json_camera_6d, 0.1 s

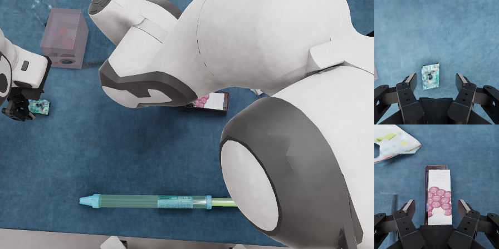R 12 -85 849, 46 38 80, -13 92 -37, 68. L -367 -54 851, -1 36 93, -17 92 -36, 62. Camera 843, 0 -37 -93
{"right": {"position": [0.012, -0.085, 0.849], "rotation": [0.877, -0.070, -0.475, -0.126, 0.921, -0.369], "gripper": 0.068}, "left": {"position": [-0.367, -0.054, 0.851], "rotation": [0.986, 0.160, -0.053, -0.168, 0.919, -0.357], "gripper": 0.062}}

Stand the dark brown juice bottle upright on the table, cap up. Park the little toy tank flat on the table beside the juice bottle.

{"right": {"position": [-0.002, -0.091, 0.852], "rotation": [0.866, -0.071, -0.495, -0.134, 0.921, -0.366], "gripper": 0.068}, "left": {"position": [-0.374, -0.061, 0.856], "rotation": [0.985, 0.163, -0.064, -0.175, 0.915, -0.362], "gripper": 0.062}}
